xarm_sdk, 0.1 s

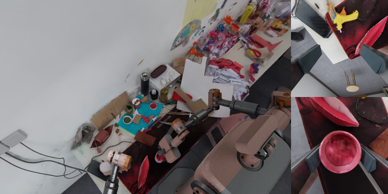R 300 105 67, 15 40 -90, 95 -32 1, 61. L 383 356 168, 0 0 -100, -46 -89 0, 78. Camera 106 402 1299, 40 -36 -84, -67 -74 0
right.set_servo_cartesian([300.5, 104.9, 66.7, 179.2, -25.2, 71.6])
right.set_gripper_position(668)
left.set_servo_cartesian([383.2, 356.3, 168.1, -179.7, 0.1, -27.2])
left.set_gripper_position(848)

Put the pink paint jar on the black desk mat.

right.set_servo_cartesian([298.5, 104.5, 52.9, 180.0, -24.8, 70.8])
right.set_gripper_position(551)
left.set_servo_cartesian([383.4, 356.4, 168.1, -179.8, 0.1, -27.2])
left.set_gripper_position(850)
